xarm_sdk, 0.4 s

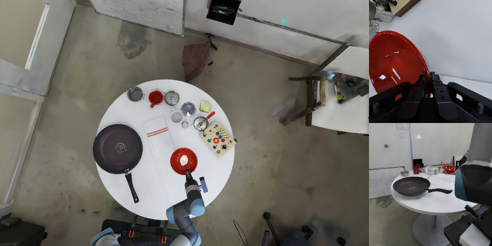R 569 -222 129, 40 28 -87, -72 -49 -48, 6. Camera 777 -140 1508, 5 1 -100, 28 -96 0
arm.set_servo_cartesian([568.6, -221.8, 128.8, -151.0, 0.3, -55.8])
arm.set_gripper_position(57)

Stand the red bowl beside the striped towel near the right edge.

arm.set_servo_cartesian([491.6, -364.8, 100.9, -151.0, 0.3, -71.5])
arm.set_gripper_position(1)
